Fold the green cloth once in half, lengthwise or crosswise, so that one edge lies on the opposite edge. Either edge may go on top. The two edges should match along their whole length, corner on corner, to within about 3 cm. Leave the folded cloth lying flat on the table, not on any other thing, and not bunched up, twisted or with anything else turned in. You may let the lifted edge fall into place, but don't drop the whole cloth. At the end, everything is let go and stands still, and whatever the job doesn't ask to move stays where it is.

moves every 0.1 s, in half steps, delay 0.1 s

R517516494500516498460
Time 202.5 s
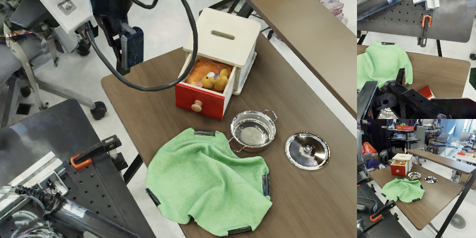C555 R474639377487599499438493578083e400530301

R535534485498532499460
R550550477498546499460
R559562471498552499460
R559568471495554497462
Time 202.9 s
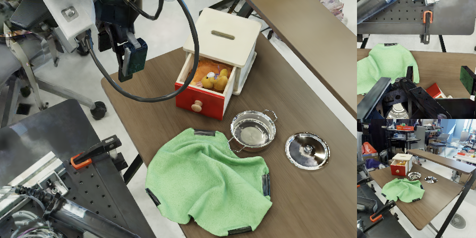C555 R480643375488599501452494588054e403530303

R557568473495556497471
R552566477495556497480
R551566475495556497489
R549566475495556497500
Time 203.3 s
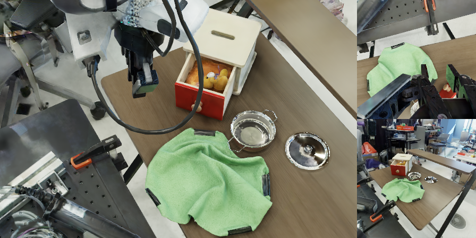C555 R487653372489599502478495597025e410529308

R548568476495556495500
R546570476495556495500
R543572475495556495500
R541572475495554497500
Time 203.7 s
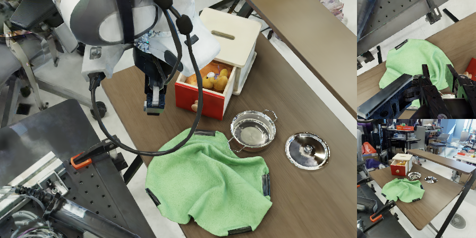C555 R493661370492600504502497600025e417530312

R541572475495554497500
R539574476493554498500
R538574478493556498500
R536576481493556498500
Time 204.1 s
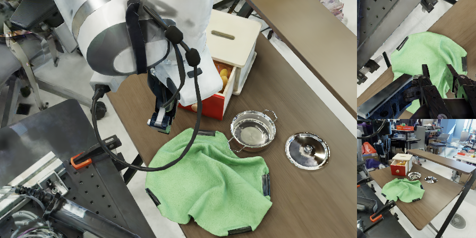C555 R499673366494600504532498595025e426532316

R537576483495556495500
R537578483495556495500
R535578483495556497500
R533580485495554497500
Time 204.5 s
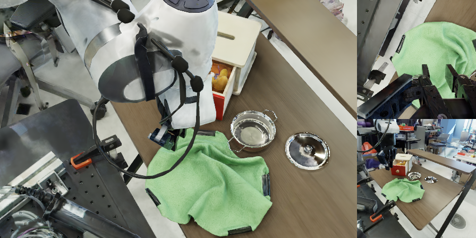C555 R502682365496600503554499584025e434535320

R532580488495554497500
R529578493495552497500
R524572496495546497500
R520562499495538497500
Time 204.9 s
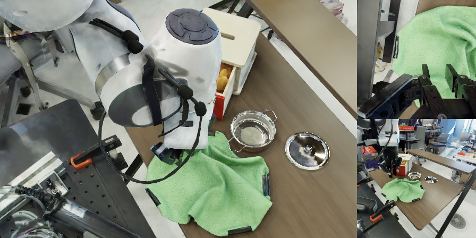C555 R506694362498600503575500566025e443539324

R516540500496526499500
R515532500498522499500
R514526499498520499500
R512524499498518499500
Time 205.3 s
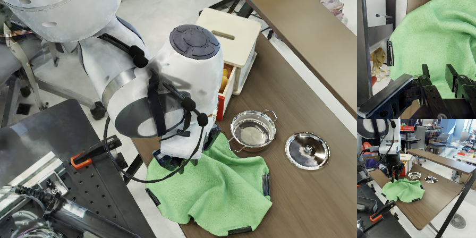C555 R507701362499600502584500555025e449544328

R508524498498518499500
R508524500498516499500
R506522500498516499500
R506522500498516499500
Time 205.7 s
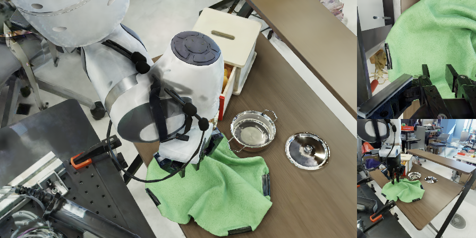C555 R508704362499600501587500549025e451545330

R506518500500514498500
R506512500500510498500
R504506501500508498500
R504502501
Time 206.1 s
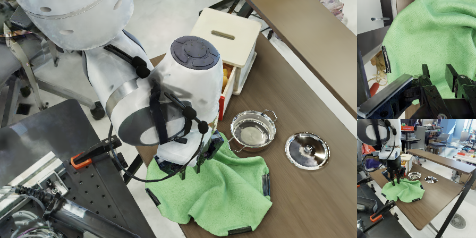C555 R508706361500600500589500545025e452547331

R503500503
R503500503
hold
hold
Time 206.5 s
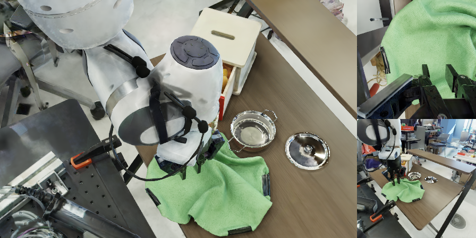C555 R509706362500600500590500544025e452547332

hold
hold
hold
hold
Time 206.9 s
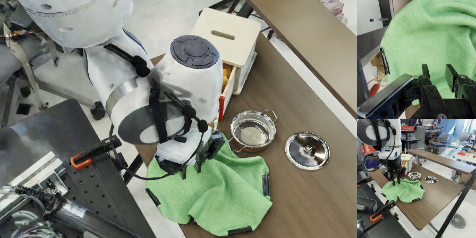C555 R509706362500600500590500543025e452547332

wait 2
R508520506
R516540513
R514556513
R511564512
R504562509
R500558506
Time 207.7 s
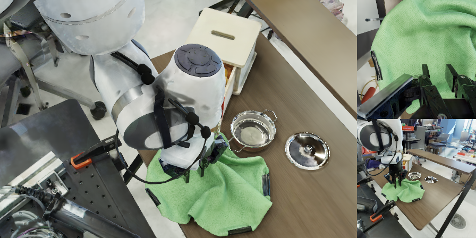C555 R511714362501600500591499542025e457552335

R489542507
R479528507
R457514509
R432512509
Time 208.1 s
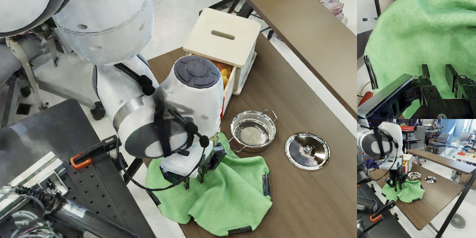C555 R511718362502600500591499542025e459555338

R407512507
R386512504500498506500
R397496499500498508500
R416480494498500509500
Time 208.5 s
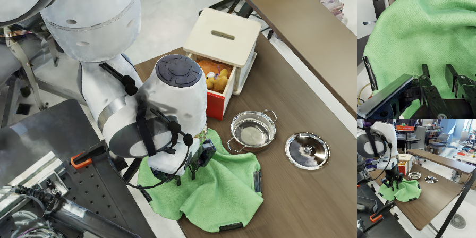C555 R505718364504600501590496543025e457554339

R450444498498500509500
R479408507
R513408528
R535420543
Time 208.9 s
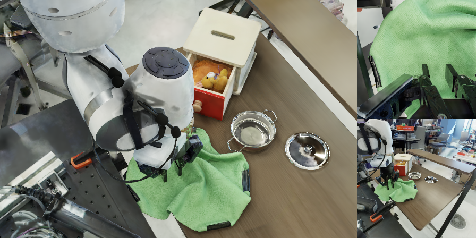C555 R500714366501600500590499543025e453551339

R540444546
R550470549
R553486548
R555496548
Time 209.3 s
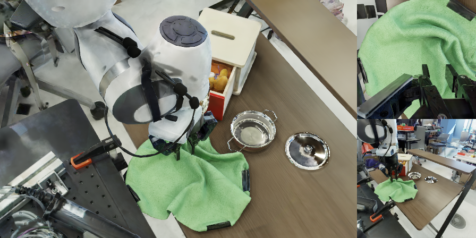C555 R508704374501600502590498543025e450548338

R541504533
R536508528
R529508524
R528504522
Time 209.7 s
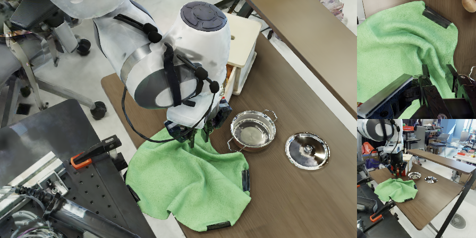C555 R514704380501600502590498543025e452551340

R526502520
R520502516
R517502512
R515502509
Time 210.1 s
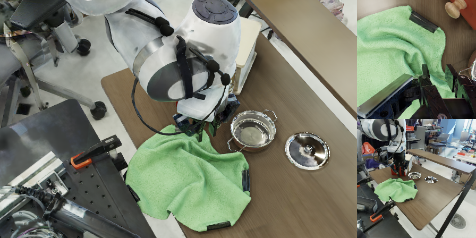C555 R518705384501600502590498543025e453553342

R512500507
R512500507
R509500504
R506500500
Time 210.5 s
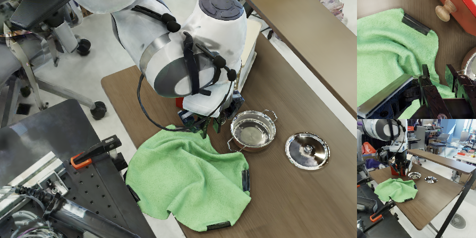C555 R520705386501600502590498543025e454554342

hold
R499500494
R497500495
R496500493
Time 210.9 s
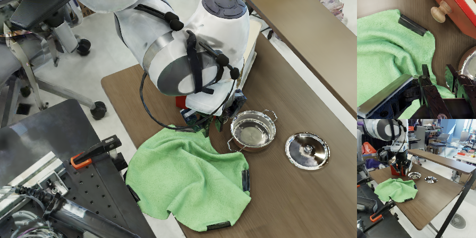C555 R521705386501600501590499543025e454554343

R499500494
R499500496
hold
hold
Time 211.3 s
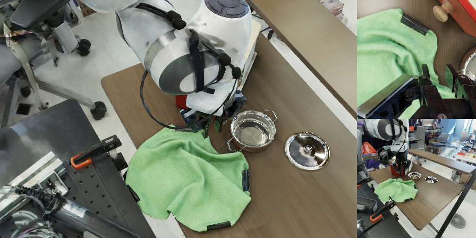C555 R520705386499600500591500542025e454554343

hold
hold
R500518506500498498500
R499538513500496498500
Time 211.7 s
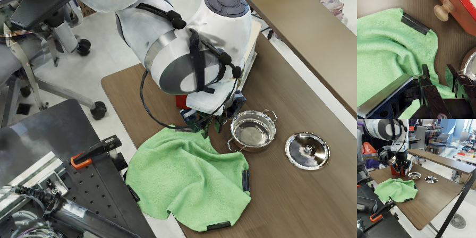C555 R520705385499600500590501543025e455555343

R501536512
R503544512
R506544509
R508542506
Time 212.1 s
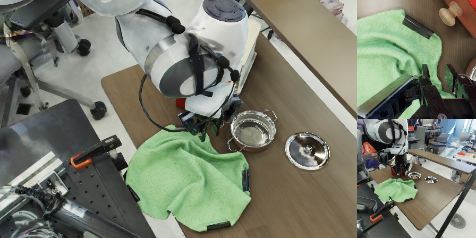C555 R519710386499600498590502544025e456557345

R508538506
R508532508
R506526509
R507522511
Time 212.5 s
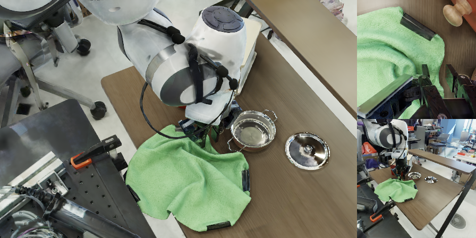C555 R520715386499600498590502544025e458561347

R504520509506500499500
R504520509506500499500
R504520509506500499500
R502516510506500499474
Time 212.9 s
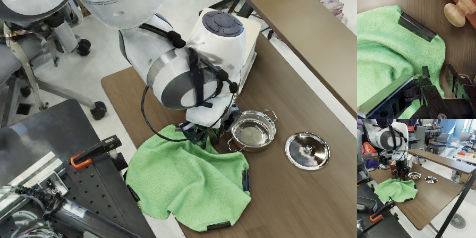C555 R520717386499600497590502544025e459563348

R502516510506500499474
R502516510506500499477
R497518505506500499486
R497518505506500499491
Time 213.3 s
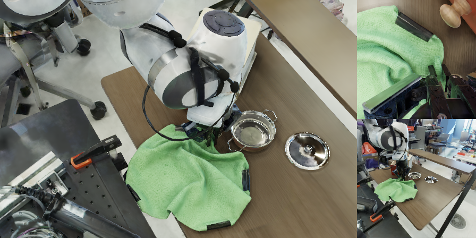C555 R521717386500600498590501544009e459563348

R497516505506500499491
R497516503506500500491
R495516503
R495516503
R495516503
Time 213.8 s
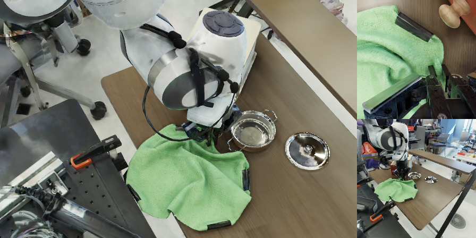C555 R521718387500600498590501544009e460563348

R495516503
R495516503
R495516503
R495516503
R495516503
R495516503
R495516503
R495516503
R495516503
R493502496511500503491
R489488488518498508491
R485472483533492515491
R481456480542486520491
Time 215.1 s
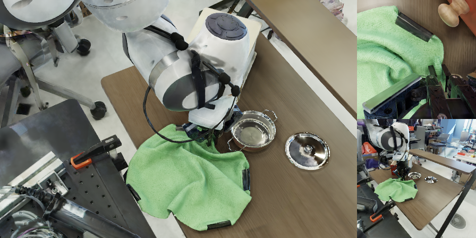C555 R521717387498600502589501545009e461563345

R477432475544478520491
R475410473544470518491
R480384486537468509491
R486366503533470500491
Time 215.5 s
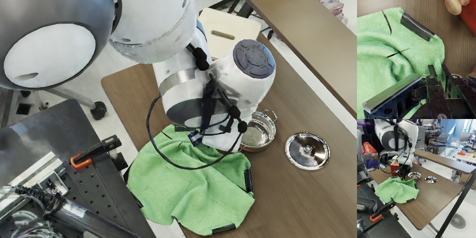C555 R521710383486596523584499555009e467559328

R491360513534474487491
R490360517534478479491
R466388486534480473491
R449416453535482466491
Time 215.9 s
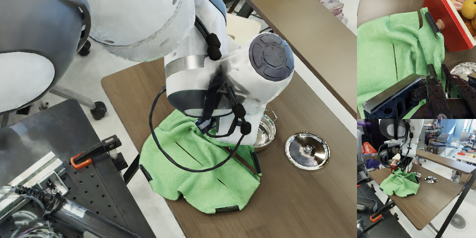C555 R522693389488591539576483562009e463551317

R431458422529484466491
R422488402522486466491
R432502412512488472491
R438516419510488473491
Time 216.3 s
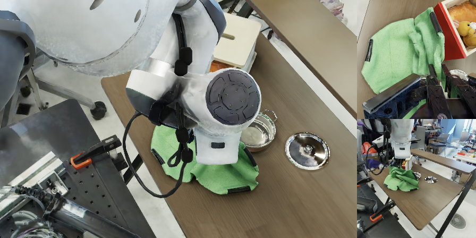C555 R515688382497585553570464562009e458546307

R446524431508486475491
R450528440508488475491
R464524455506490482491
R473524466506492484491
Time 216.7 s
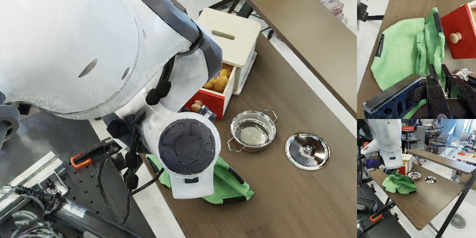C555 R507692372504582558561452564009e459549293

R479522472507494486491
R478520477505496486491
R478518479505496488491
R481516480506496490491
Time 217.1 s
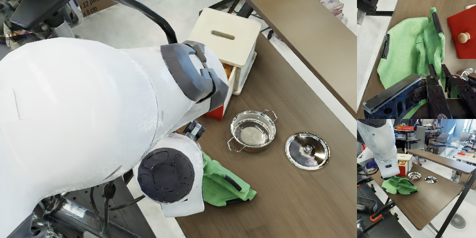C555 R505695369507580560556447564009e464556281

R482512484506496492491
R482510484506498492491
R482508484504498491491e499602399
R482506486504496491491e493588413
